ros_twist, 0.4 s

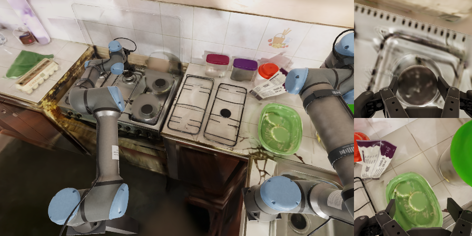R 379 -622 316, 23 -27 -94, -76 -65 0, 87. L 958 313 -61, 26 -2 -97, -7 -100 0, 70. Camera -139 -22 956, 55 -1 -83, -5 -100 -2

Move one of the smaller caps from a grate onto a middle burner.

right_twist: {linear: {x: 0.000, y: 0.000, z: 0.000}, angular: {x: 0.00, y: 0.00, z: 0.00}}
right_gripper: {position: 0.088}
left_twist: {linear: {x: 0.000, y: 0.000, z: -0.008}, angular: {x: 0.00, y: 0.00, z: 0.00}}
left_gripper: {position: 0.058}
